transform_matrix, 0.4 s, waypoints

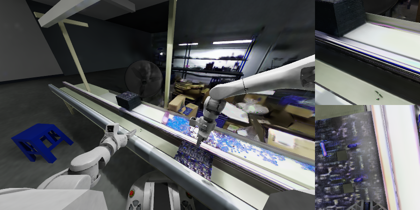R 271 -260 151, -1 0 -100, 73 -68 -1, 3. L 311 239 256, 89 0 -46, 0 -100 0, 119. Base. Camera -117 26 709, 86 0 -51, 0 -100 0
right matrix: 0.683 0.730 -0.008 0.271 0.730 -0.683 0.001 -0.260 -0.004 -0.006 -1.000 0.151; gripper: 0.003
left matrix: 0.456 0.002 0.890 0.311 0.001 -1.000 0.002 0.239 0.890 0.000 -0.456 0.256; gripper: 0.119
base: 0.000 0.000 0.000

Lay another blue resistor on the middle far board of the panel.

right matrix: 0.559 0.829 0.003 0.245 0.829 -0.559 0.000 -0.249 0.002 0.003 -1.000 0.162; gripper: 0.000
left matrix: 0.458 0.002 0.889 0.311 -0.001 -1.000 0.003 0.239 0.889 -0.002 -0.458 0.256
